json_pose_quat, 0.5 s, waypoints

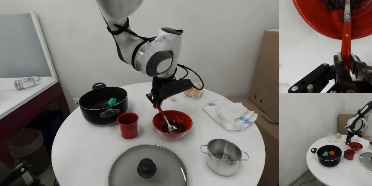R 696 -85 80, 14 24 -96, -87 50 0, 17. Camera 141 -357 456, 75 49 -44, 51 -86 -8
{"arm": {"position": [0.696, -0.085, 0.080], "rotation": [0.121, -0.497, 0.856, 0.069], "gripper": 0.017}}

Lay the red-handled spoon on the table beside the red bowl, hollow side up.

{"arm": {"position": [0.714, -0.059, 0.135], "rotation": [0.061, -0.578, 0.813, 0.024], "gripper": 0.000}}
